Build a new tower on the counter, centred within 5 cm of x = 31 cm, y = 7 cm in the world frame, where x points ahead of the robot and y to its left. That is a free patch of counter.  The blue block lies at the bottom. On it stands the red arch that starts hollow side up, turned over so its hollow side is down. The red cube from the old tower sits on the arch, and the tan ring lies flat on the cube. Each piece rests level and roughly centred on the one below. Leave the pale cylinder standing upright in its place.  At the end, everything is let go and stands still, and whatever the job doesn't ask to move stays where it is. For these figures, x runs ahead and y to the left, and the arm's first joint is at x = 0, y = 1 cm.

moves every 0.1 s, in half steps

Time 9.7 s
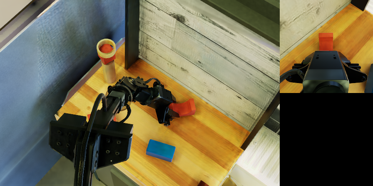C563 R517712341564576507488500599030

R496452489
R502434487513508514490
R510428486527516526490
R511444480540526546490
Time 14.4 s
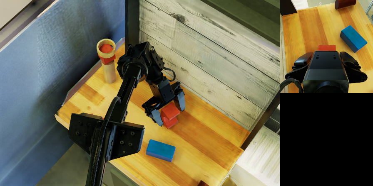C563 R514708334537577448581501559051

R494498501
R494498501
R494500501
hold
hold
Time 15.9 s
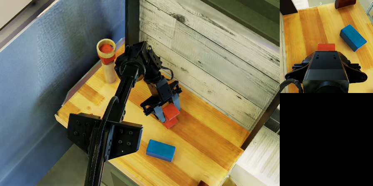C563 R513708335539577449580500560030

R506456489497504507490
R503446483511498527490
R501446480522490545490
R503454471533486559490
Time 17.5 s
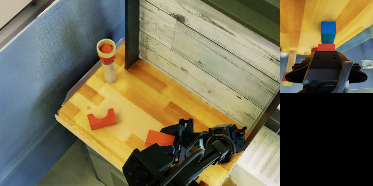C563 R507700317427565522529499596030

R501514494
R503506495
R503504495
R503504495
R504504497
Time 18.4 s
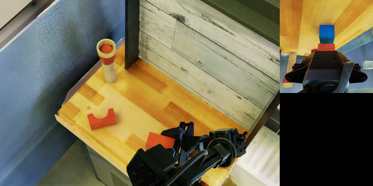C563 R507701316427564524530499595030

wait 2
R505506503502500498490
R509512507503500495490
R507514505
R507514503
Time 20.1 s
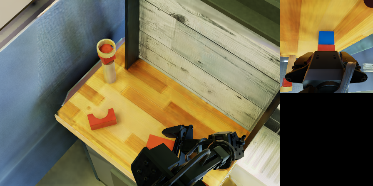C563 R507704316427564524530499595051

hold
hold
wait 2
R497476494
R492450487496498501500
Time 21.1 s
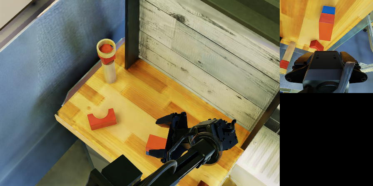C563 R503686314442578524519484597051

R410414522520454442500
R411420546520452440500
R413444572513450445500
R416462588505448448500
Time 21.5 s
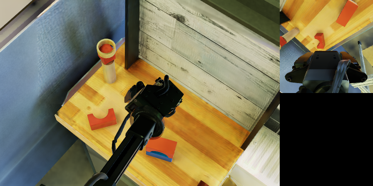C563 R492673323472594519482475595051

R425474606502448453500
R428488612495450458500
R437504616492456463500
R443516617488460466500
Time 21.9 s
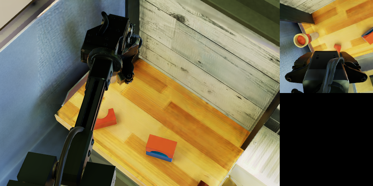C563 R485667346498598517449484585051

R452538610487464470500
R457558603485466472500
R467570567487476482500
R474576537490486490500
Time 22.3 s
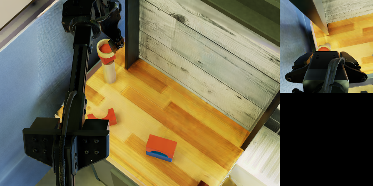C563 R480673363510598514436496577051

R484548511493492495500
R490518502498494498500
R492502499
R491502497
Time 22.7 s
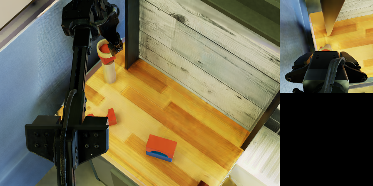C563 R480679365512599512434499575051

R493502497
R493502497
R493502497
R493502497
hold
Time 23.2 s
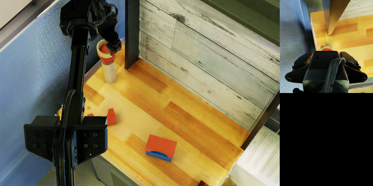C563 R479679365512599512433499574051

hold
hold
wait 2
R502518498496500499500
R501534494
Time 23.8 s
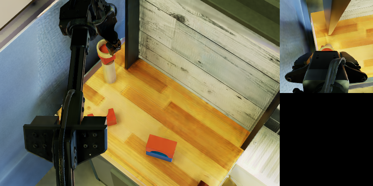C563 R479679365512598512433499574051

R501538494496500501500
R499534494
R500520498496500501460
R499516496496500501460
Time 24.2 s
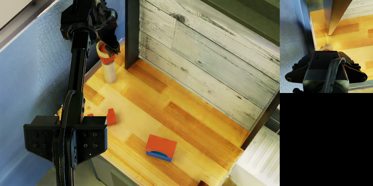C563 R479682365512598513432499574040

R499512496496500501461
R499514496496500501461
R499512496496500501461
R508478497498504500490
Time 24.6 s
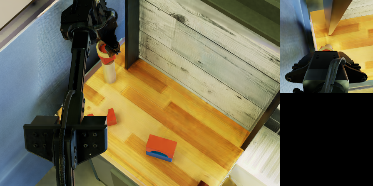C563 R479682365512598513432499574040

R516442497502506500490
R518448473
R521458456
R529490420
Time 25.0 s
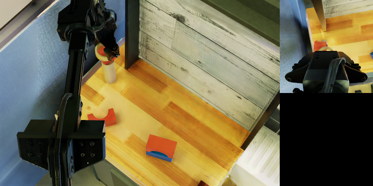C563 R479678358512599511432500574040

R539524398
R554556403
R562574426
R567600456498506500490
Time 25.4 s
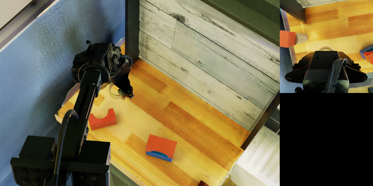C563 R485689343512598513432499573040

R569618478494506501490
R559598502496506501490
R548580510496506501490
R535552514
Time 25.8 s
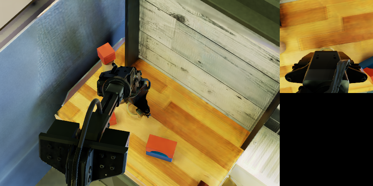C563 R495709341511599509433501574040

R525536516
R518520513
R514514512
R511512506
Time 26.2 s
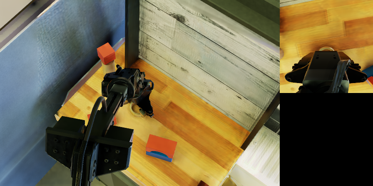C563 R496712343512599511433500574040

R511508506
R511510504502502500514
R511508504502502500513
R511510502500502500512
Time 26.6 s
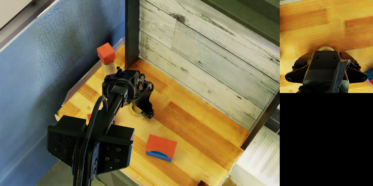C563 R496714342512599511433500574050

R511502504
R509494507
R507496503
R502498502
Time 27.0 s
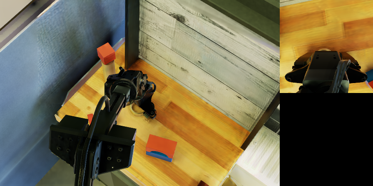C563 R497714343512599511433500575051

R501498504
hold
hold
hold
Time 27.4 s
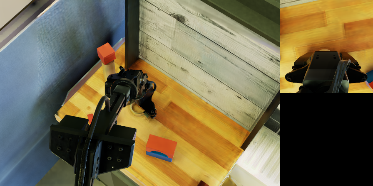C563 R497714343512599511433500575051

hold
R497474492
R494450487498502502500
R474418468498504502500
R457396453500504502500
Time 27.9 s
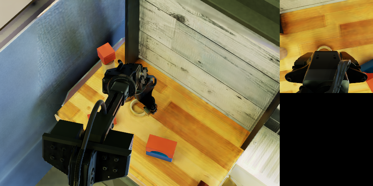C563 R497704341513599511434500575051

R443392443498504500500
R436396446500504498500
R432414485500504498500
R433428526500502500500
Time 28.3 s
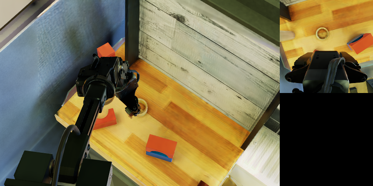C563 R488686334513599509439501579051

R442446573500502500500
R450452608502502500500
R459478615498502500500
R467496611496504499500
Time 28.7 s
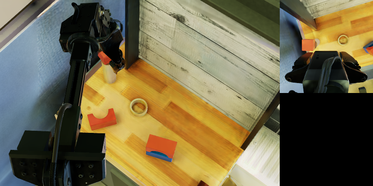C563 R482674355514598512442499581051

R472516582
R479534552
R483556521494500501500
R489568504
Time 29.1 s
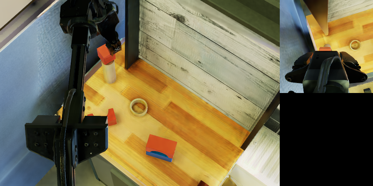C563 R480678365514599510442500582051

R489546496
R490526492494500501500
R491512493
R489510494
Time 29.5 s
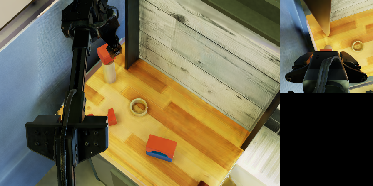C563 R480682365514598511442499582051

R489508496
R489508496
R491508495
R493506495
R495504497
hold
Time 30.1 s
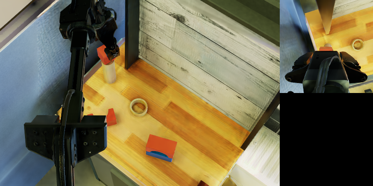C563 R479683365514599509442500582051

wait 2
R502518500
R500536500
R500540500
R500540498
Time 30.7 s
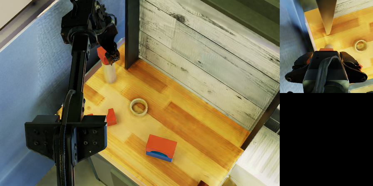C563 R479688365514598511442499582051

R500526498498500500460
R500510498498500500460
R500504500498500500462
R500502500500500500472
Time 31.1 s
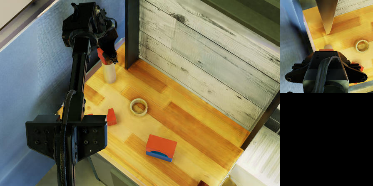C563 R479690365514599510442500582029

R500502500500500500472
R500502500498500500472
R500472502502500500490
R500442502504502499490
R509446468502496502490
R516454440505488503490
